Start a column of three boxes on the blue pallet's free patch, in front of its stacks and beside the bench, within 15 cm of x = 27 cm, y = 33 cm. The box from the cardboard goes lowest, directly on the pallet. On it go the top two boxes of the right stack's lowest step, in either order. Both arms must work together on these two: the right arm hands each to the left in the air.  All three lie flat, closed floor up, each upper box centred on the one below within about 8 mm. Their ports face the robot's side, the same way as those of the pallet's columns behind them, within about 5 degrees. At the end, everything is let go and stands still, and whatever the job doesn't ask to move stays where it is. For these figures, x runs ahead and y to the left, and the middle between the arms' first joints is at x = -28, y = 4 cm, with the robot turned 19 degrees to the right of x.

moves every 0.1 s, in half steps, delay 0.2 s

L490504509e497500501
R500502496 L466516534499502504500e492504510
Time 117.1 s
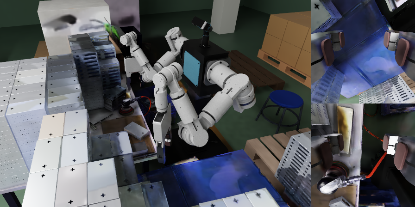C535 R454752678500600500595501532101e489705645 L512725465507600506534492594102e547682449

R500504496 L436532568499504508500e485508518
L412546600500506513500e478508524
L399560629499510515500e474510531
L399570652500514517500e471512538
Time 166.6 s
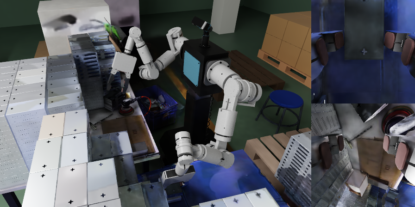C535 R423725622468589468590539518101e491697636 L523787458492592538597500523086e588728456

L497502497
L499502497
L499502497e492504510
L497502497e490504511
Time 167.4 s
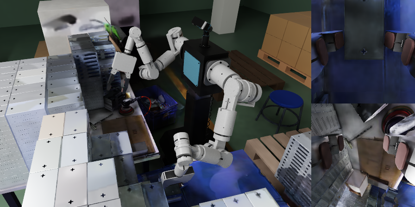C535 R423725622468589468590539518101e491697636 L521788457491592538597500523086e586728457

hold
L501504498
L501504498e492506510
L500504500e491506514
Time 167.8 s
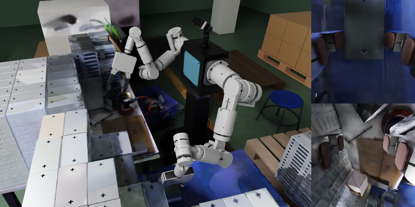C535 R423725622468589468590539518101e491697636 L521789457491592538597500523086e586728457

L497504501
hold
L500504500
L500504500
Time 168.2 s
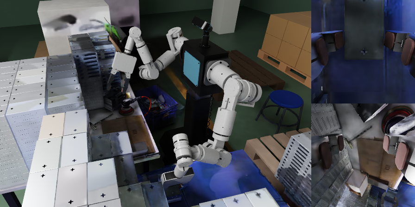C535 R423725622468589468590539518101e491697636 L521789456491592537597500524086e585728459

hold
L500504500
L500506500e494506511
Le491504512
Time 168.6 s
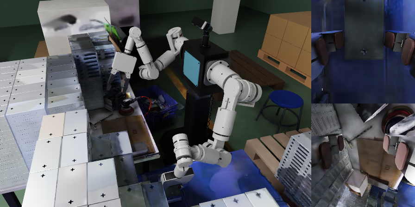C535 R423725622468589468590539518101e491697636 L521789456491592537597500524086e585728459

L497502501
L500504500
hold
L500504500
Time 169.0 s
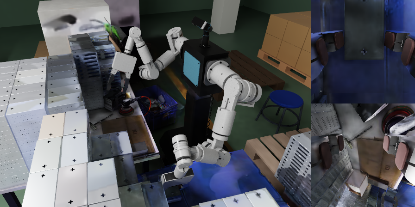C535 R423725622468589468590539518101e491697636 L521791456491592537597500524086e584729460

L498504499
hold
L500502500e491504512
L500504500e491506514
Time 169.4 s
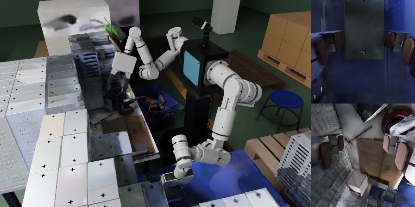C535 R423725622468589468590539518101e491697636 L520791456490592537597500524086e584729460

L500500500
L500500500
L499500502
L500496500
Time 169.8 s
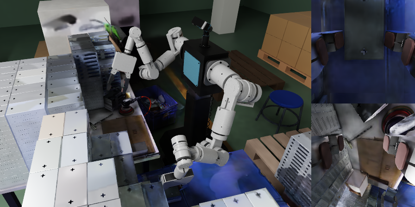C535 R423725622468589468590539518101e491697636 L520791456490592537597501524086e583729462

L500496500
hold
L500496500
L504496501
L504498501
L504498501
L504500501
hold
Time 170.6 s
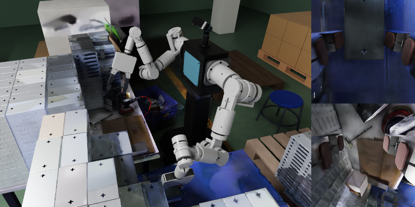C535 R423725622468589468590539518101e491697636 L521791456491592537597500524086e583730462

Le490502511
L502502501e489504513
L501504503
L500502500
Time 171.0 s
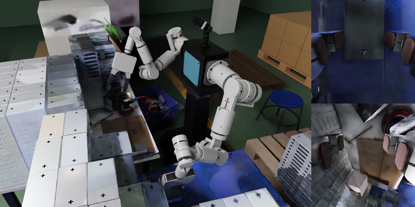C535 R423725622468589468590539518101e491697636 L522791456491592537597500524086e583730463

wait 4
L500500500500500500527
L500500500500500500527
L500500500500500500511
hold
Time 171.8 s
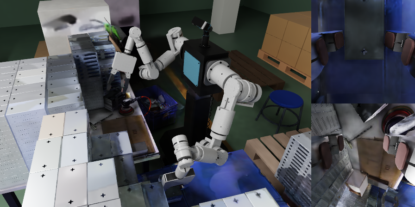C535 R423725622468589468590539518101e491697636 L522791456491592537597500524094e582730463

hold
hold
hold
hold
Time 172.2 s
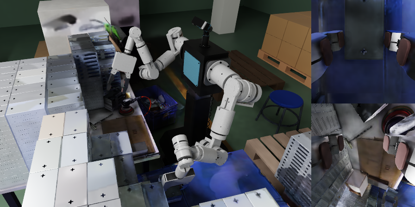C535 R423725622468589468590539518101e491697636 L522791456491592537597500524101e582730463

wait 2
L500494500
L500486500
L500476500504500501500
L498468499509500503500
L498456499516500504500
L499448497519500505500
L497470497509498503500
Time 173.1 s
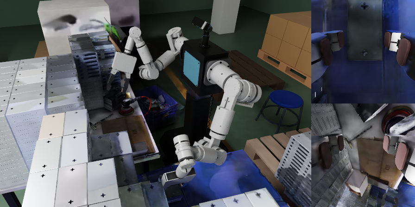C535 R423725622468589468590539518101e491697636 L522786457490590542597500524101e580728462

L497492497
hold
hold
hold
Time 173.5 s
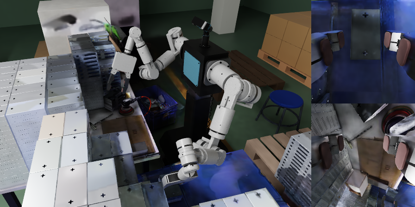C535 R423725622468589468590539518101e491697636 L521780456487587548597501525101e578725458

R500504506501504498500
R500508513501510496500
R498514518503516492500
R499516521505518493500
R499514519504516495500
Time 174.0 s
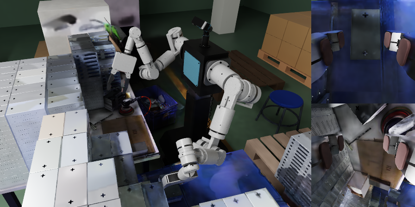C535 R423726624468590470592537513101e492697637 L521780456487587548597501525101e578725458

R499514519503516492500
R499516521503518492500
R498516523505518493500
R498510516504514495500e489508513
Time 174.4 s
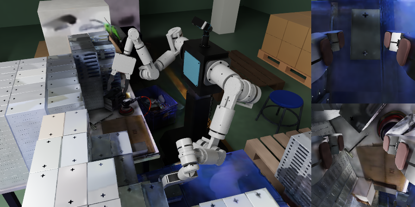C535 R423729628469592477595532501101e492698637 L521780456487587548597501525101e578725458

R498512516504512495500e486510516
R498516523505516493500
R498516523503518492500
R498512516502514494500
